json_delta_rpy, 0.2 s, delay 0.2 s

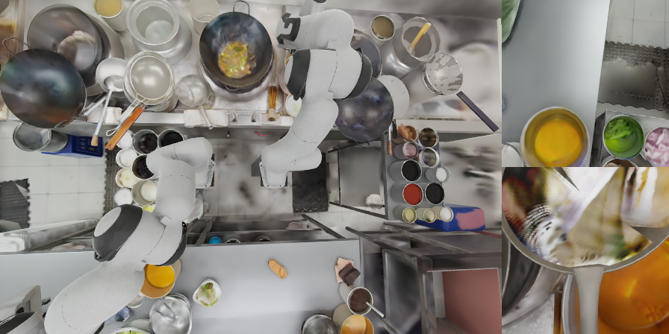R 612 -303 240, 5 0 -100, -2 -100 0, 11. L -541 659 414, -4 24 -97, 99 15 -1, 32. Camera -89 -3 1053, 7 -8 -99, 0 -100 8

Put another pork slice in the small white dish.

{"right": {"grip": 0.00}, "left": {"position": {"x": 86.2, "y": 30.4, "z": 8.4}, "rotation": {"roll": -2.1, "pitch": 2.2, "yaw": -10.6}, "grip": 0.42}}
